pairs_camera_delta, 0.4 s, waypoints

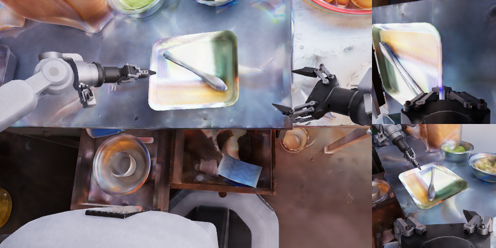R 225 -82 663, -51 -28 81, 54 -84 5, 90. L -105 -160 916, 80 -12 59, -57 17 80, 10. Camera 1059, -25 -22 -94

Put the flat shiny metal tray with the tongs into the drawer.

R: position x=+0 y=+0 z=+0 grip=-1 | L: position x=-83 y=+128 z=-20 rotation rx=-1.9 ry=-1.6 rz=-5.4 grip=-10
